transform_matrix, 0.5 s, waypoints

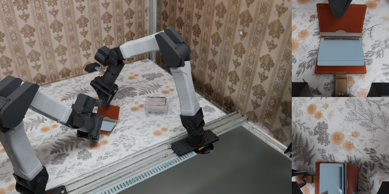R 310 -55 83, 9 52 -85, 69 -65 -32, 45. L 202 46 13, 51 -46 -73, -68 -73 0, 32. Camera -630 252 762, 74 -39 -55, -47 -88 0
right matrix: 0.715 0.694 0.087 0.310 0.564 -0.646 0.515 -0.055 0.414 -0.319 -0.852 0.083; gripper: 0.045
left matrix: 0.531 -0.678 0.508 0.202 -0.494 -0.735 -0.465 0.046 0.689 -0.005 -0.725 0.013; gripper: 0.032

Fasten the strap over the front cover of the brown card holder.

right matrix: 0.714 0.695 0.085 0.310 0.569 -0.647 0.508 -0.055 0.408 -0.314 -0.857 0.082; gripper: 0.044
left matrix: 0.535 -0.677 0.506 0.203 -0.491 -0.736 -0.465 0.045 0.687 0.000 -0.727 0.014; gripper: 0.011
